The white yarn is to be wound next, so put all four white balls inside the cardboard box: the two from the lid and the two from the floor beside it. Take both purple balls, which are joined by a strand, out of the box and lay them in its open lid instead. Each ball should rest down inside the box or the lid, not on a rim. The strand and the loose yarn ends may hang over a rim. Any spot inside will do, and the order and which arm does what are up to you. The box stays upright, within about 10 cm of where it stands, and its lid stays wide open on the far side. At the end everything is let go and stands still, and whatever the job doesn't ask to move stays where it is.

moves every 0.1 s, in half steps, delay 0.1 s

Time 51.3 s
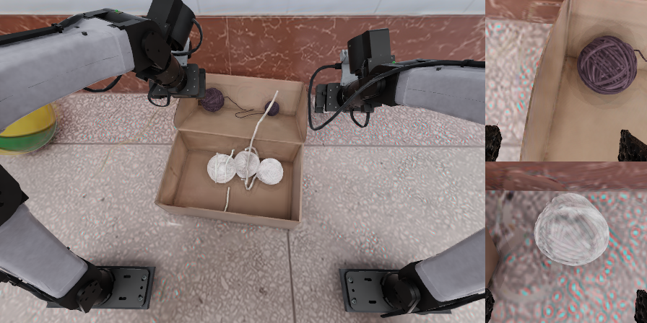C566 R563624349502584554600499497092 L464611347499589545600502500076

R506470543526500499500 L494440502509502496500
R504464539526500499500 L494444502509502496500
R504460539526500499500 L495444503509502496500
R505460538526500499500 L495444503509502496500
R505460538526500499500 L495446503508502497500
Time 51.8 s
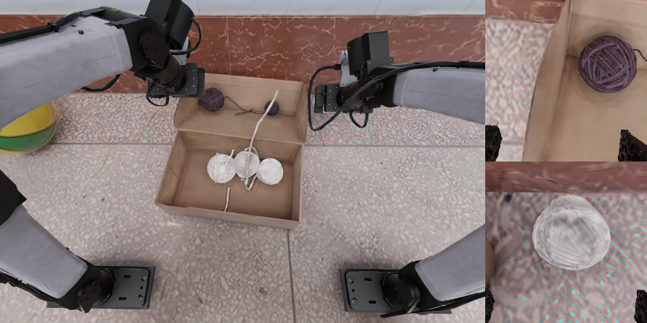C566 R563625350502584554600500498092 L464610347499589545600502500076

R504462536524500500500 L497450502508502497500
R503462532523500501500 L501466502506504498500
R501464529520500500500 L500490497
R501468522516500501500 L500508497
R500472514512500499500 L502512499
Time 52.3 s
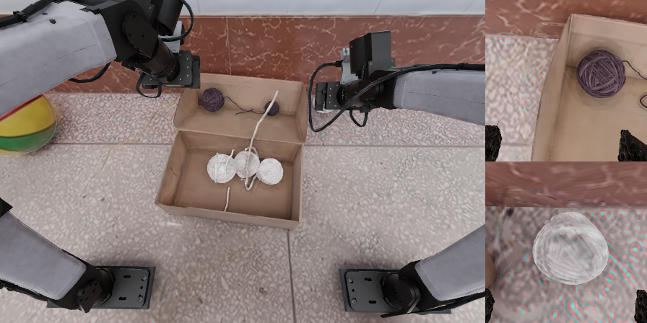C566 R563624353501580560600500499092 L463602348500587550600501499076

R501478509507502500500 L502510499
R501482504 L502510499
R501486502 L502510499
R501492502 L502510499
R501496502 L502510499
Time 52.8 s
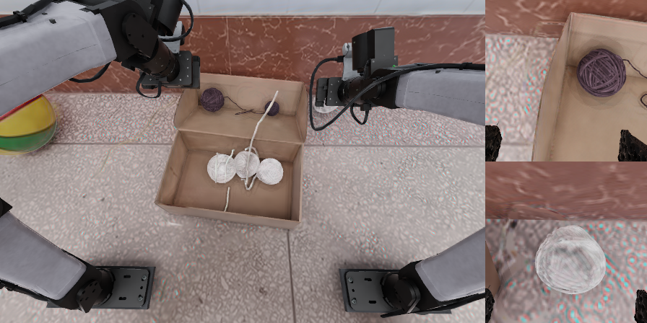C566 R564621354501578562600500498092 L463602348500587549600501498076

L502510499
L500510500
L500508500
L500508500
L500508500
L500508500
L500508500
L500508500
L500508500
L500508500
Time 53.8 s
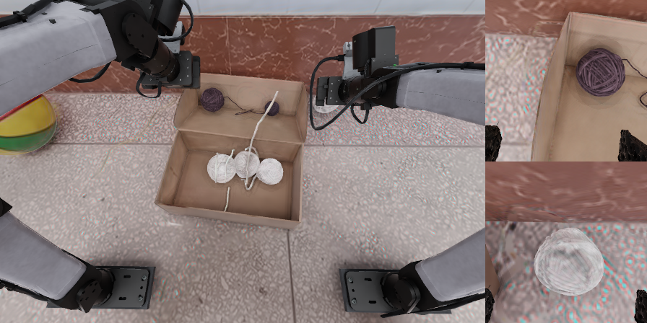C566 R564620354502578563600500498092 L463602348501587549600500498076

L500508500
R499504496 L500506500
R500504497
hold
hold
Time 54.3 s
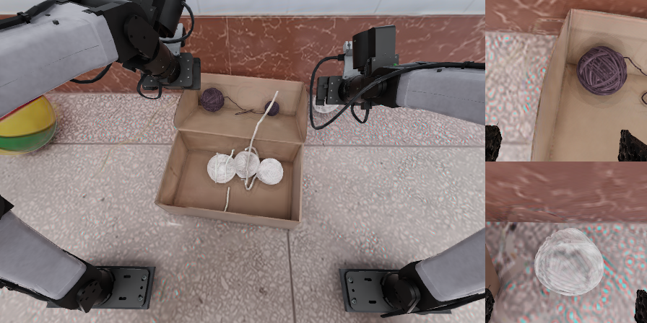C566 R564621354502578563600500498092 L463603348500587549600501498076

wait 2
R506520508
R512540516
R515566528
R514586537
R510590537
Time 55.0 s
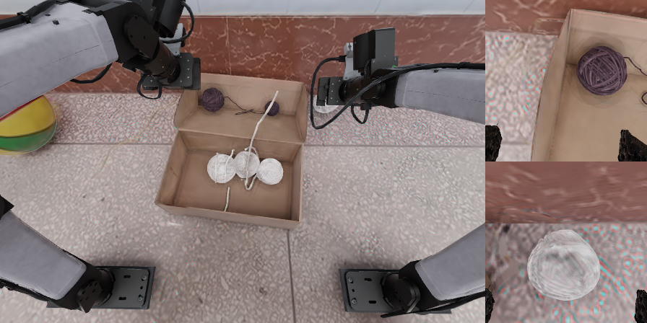C566 R566626356503579561600499496092 L463603348500587549600501498076

R501572536503494500500
R497550537507494503500
R496538535508492501500
R495536531508492501500
R496536525506492501500
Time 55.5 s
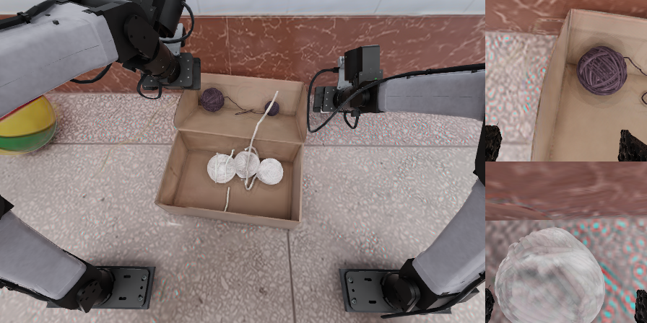C566 R567636360504579561600499495092 L463603348500587549600501498076

R495536521503492500500
R495536521503492500500
R494536519503492500500
R494538516501492502500
R495534513501492502500
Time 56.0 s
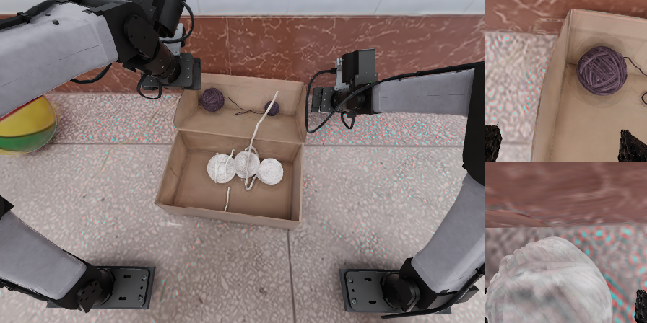C566 R567639362504578562600499495092 L463603348500587549600501498076

R495528511501494502495
R494524509501492502495
R494522509501492502491
R494522509501492502491
R495524506500494500491
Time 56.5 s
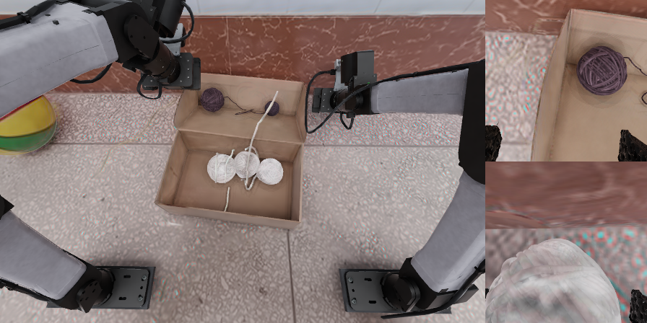C566 R567640363503578563600499495082 L463603348500587549600501498076

R496522505500494500491
R497514502500496500491
R497502502500496500491
R498498501500498500491
R500500500500500500491
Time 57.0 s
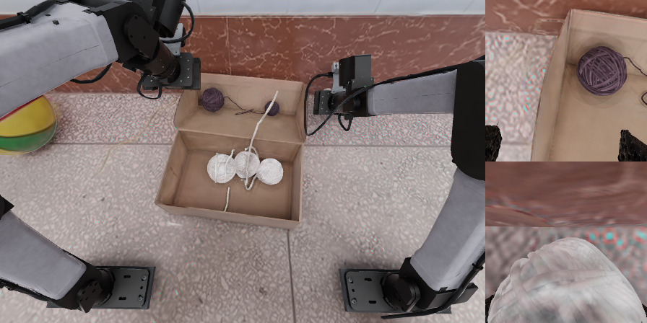C566 R567642364502578562600499498067 L463603348500587549600501498076

R500500500500500500491
R500500500500502500491
R500500500500502500495
R500500500500500500495
R500500500500500500495
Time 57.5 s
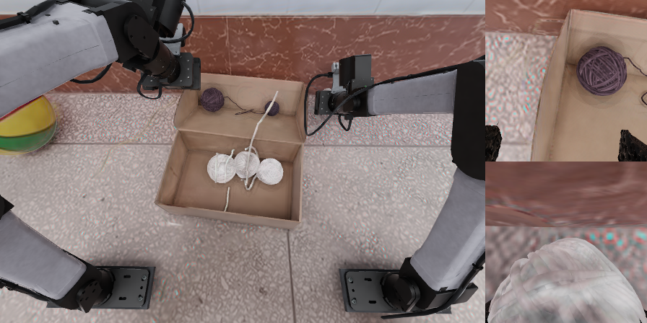C566 R567642364502578562600499498063 L463603348501587549600501498076

R500500500500502500506
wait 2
R500480490
R499462481
R494430460496500501500
R490398441491500501500
R482372420486500500500
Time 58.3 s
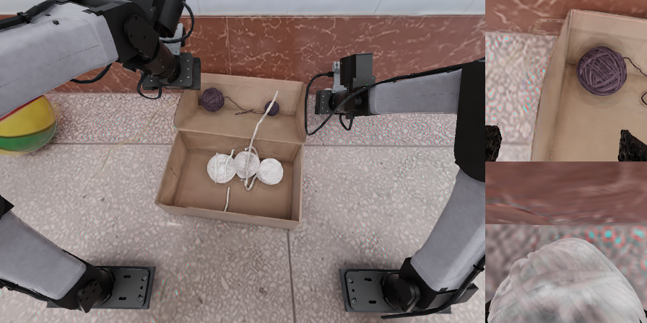C566 R567637362502579562600499498063 L463603348501587549600501498076

R472372402478500501500
R458396383471502501500
R453412373466504500500
R455432375466506497500
R460444383469506495500
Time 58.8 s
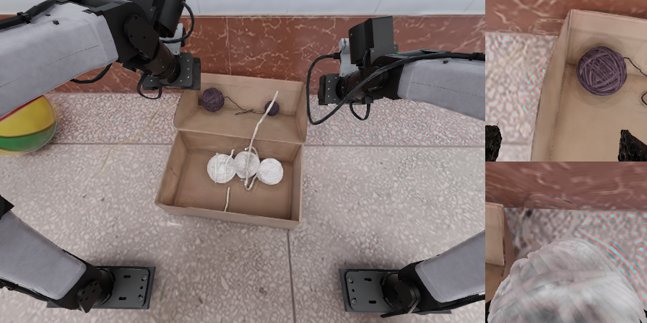C566 R557615348498584554600502501063 L463603348501587549600501498076

R468454390472508495500
R469464392474508494500
R467464396477510495500
R464464398477510495500
R461466400478510494500
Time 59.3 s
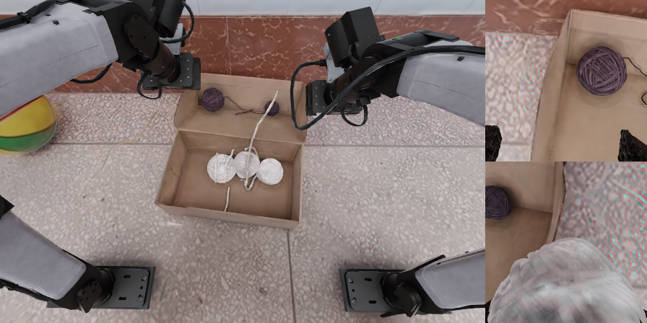C566 R545611332497591541600502502063 L463603348501587549600501498076

R462472402478510494500
R463478401478510494500
R466482401478510494500
R466486404480510492500
R466492404480510492500
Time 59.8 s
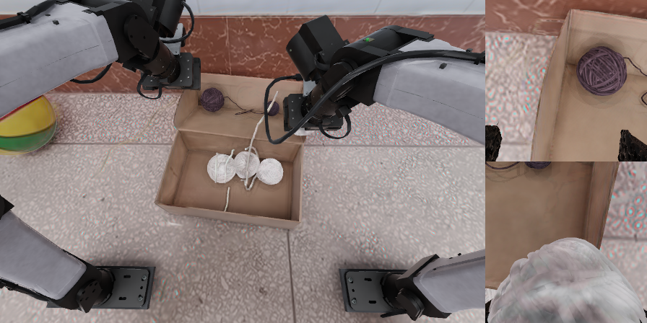C566 R532609318497595530600503502063 L463603348501587549600501498076

R465500407479510491500
R466510408477510492500
R468518410476510490500
R469534412473510490500
R468542410471508491500
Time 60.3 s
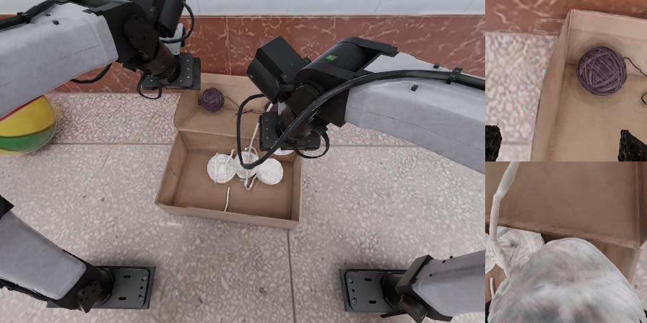C566 R519610306496597523600503502063 L463603348501587549600501498076

R467542413471508491500
R469550416473508490500
R475558420473508490500
R479560426476508490500
R487568438477508492500
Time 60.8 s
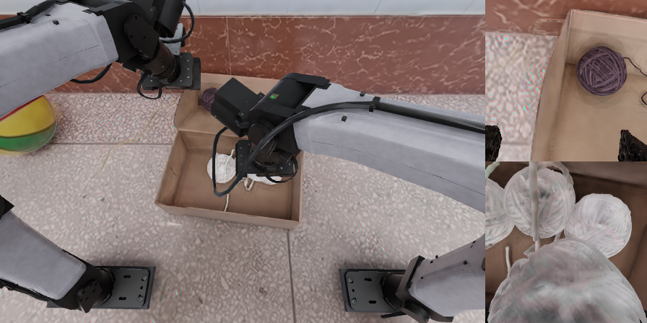C566 R509620294498599511600502501063 L463603348501587549600501498076

R495572445480506492500
R502576452481506491500
R510556459484504492500
R513548463487504492500
R516542467487502492500
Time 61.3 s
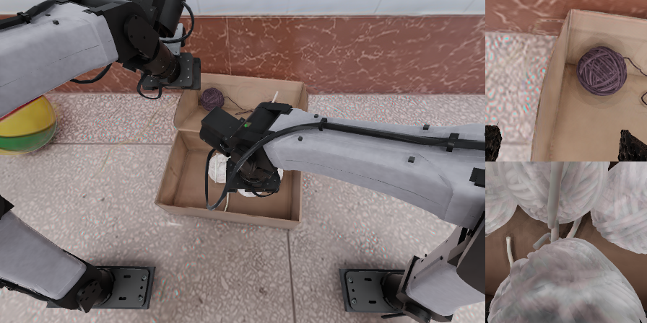C566 R504630290496600506600504499063 L463603348501587549600501498076

R520546466487502489500
R523546466487502489500
R524540465487502489500
R523534466489502488500
R524532468489502488500
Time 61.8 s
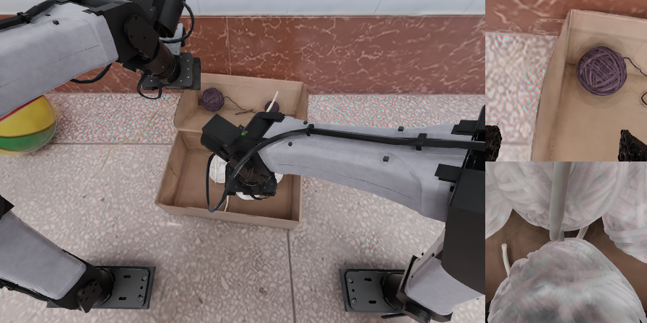C566 R503635290496600504600504498063 L463603348501587549600501498076

R526534467489502488500
R530534466491502487500
R530528466491502487517
R528522467491500487517
R529518469491500487511
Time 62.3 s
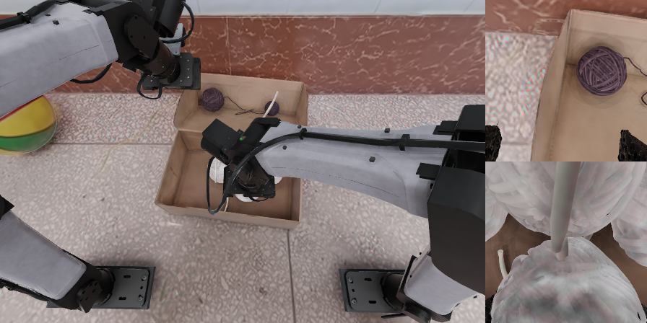C566 R503638290495600504600505498079 L463603348501587549600501498076

R531518468491500487500
R531518468489500488500
R533518467488500487500
R528512470491502487500
R523506476493502490500
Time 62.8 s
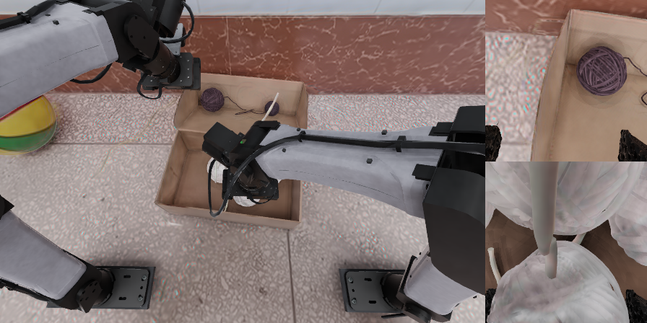C566 R504640288497600503600503498079 L463603348501587549600501498076

R520504483494502492500
R516502488495502493500
R509498496
R504498499
hold
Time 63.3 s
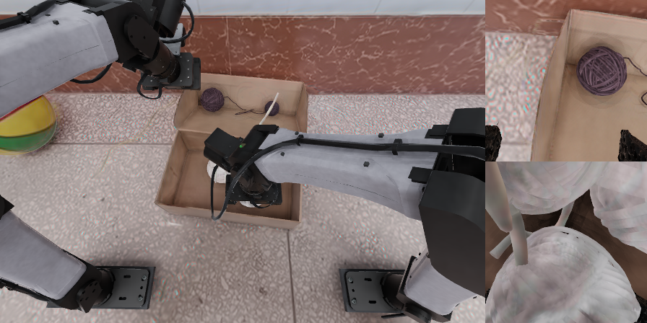C566 R506640285501600500600499498079 L463603348501587549600501498076

hold
R498498504
R498498504
R498498504
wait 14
R498476501
R498452501
R500412500
R503378498
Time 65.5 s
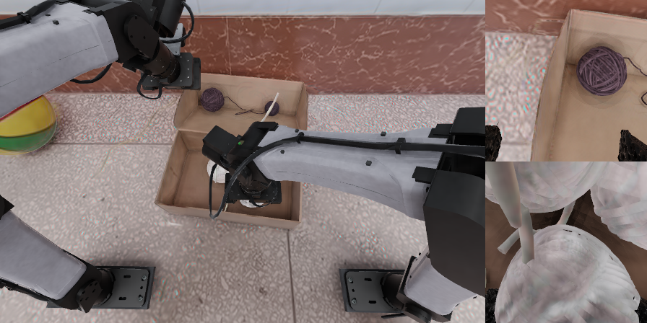C566 R505637286502600499600498497079 L463603348501587549600501498076

R507354495
R511346492
R520368486
R528390480495498493500
R530418481494498492500
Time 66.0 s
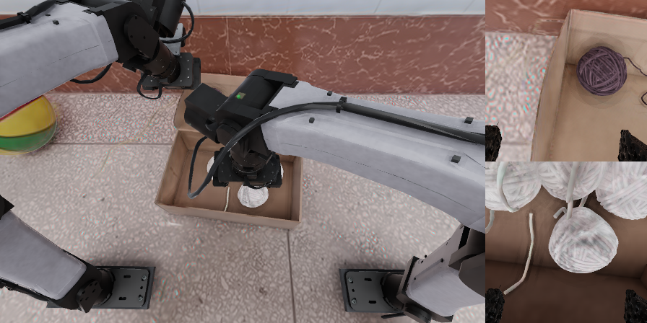C566 R502612288498600501600502498079 L463603348501587549600501498076

R529432482495500493500
R524454485
R521472488
R516480491
R511482495
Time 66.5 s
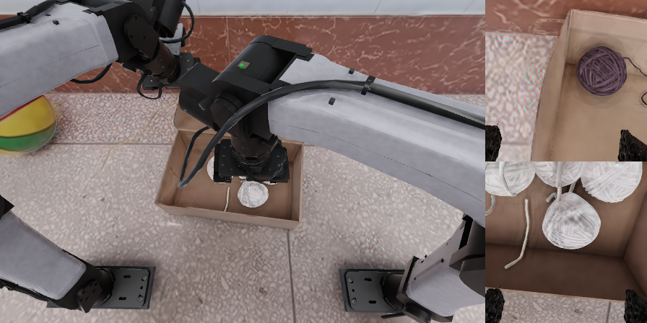C566 R504606286502600499600498498079 L463603348501587549600501498076

R508482497
R506482498
R506484498
R504484499
R503488500
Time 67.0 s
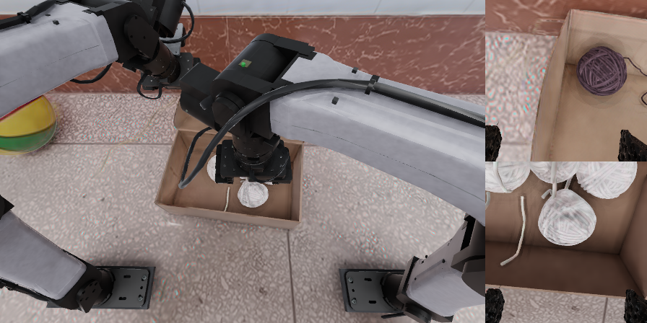C566 R505604286501600499600499498079 L463603348501587549600501498076

R503494500
hold
hold
hold
hold
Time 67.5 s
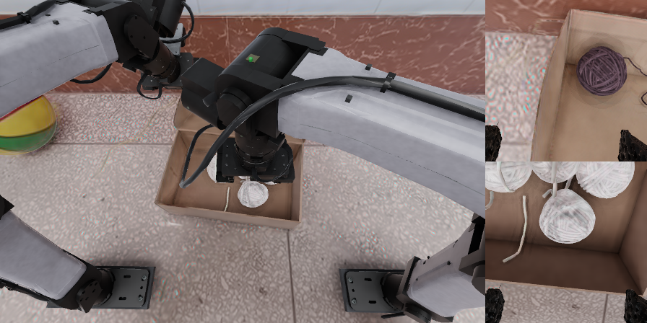C566 R506603286501600499600499498079 L463603348501587549600501498076

hold
hold
hold
hold
hold
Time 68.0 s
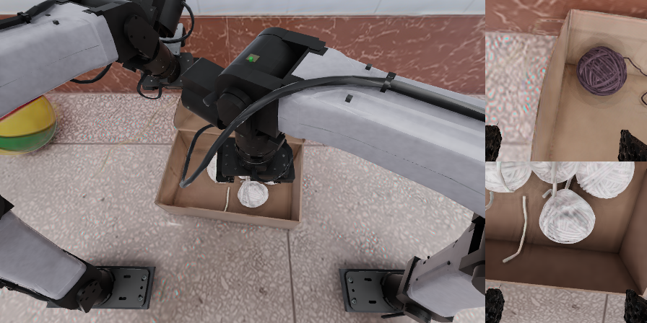C566 R506603286501600499600499498079 L463603348501587549600501498076

hold
hold
hold
hold
hold
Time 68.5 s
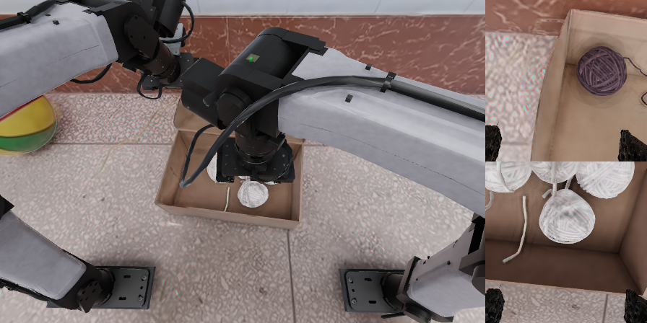C566 R506603286501600499600499498079 L463603348501587549600501498076

done
